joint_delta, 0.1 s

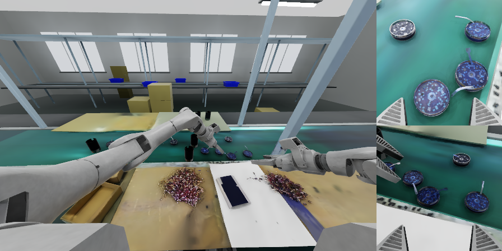R joints -99 -37 44 -141 24 -74 44, 295 -374 118, 67 26 -69, 36 -93 0, 86. L joints 15 9 57 -79 -33 65 -21, 457 -188 58, 28 -56 -78, -89 -46 0, 86. Base. Camera -121 26 573, 87 0 -50, 0 -100 0

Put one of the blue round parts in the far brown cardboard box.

R500500500500500500500502 L496500502503500500500502 B500500500
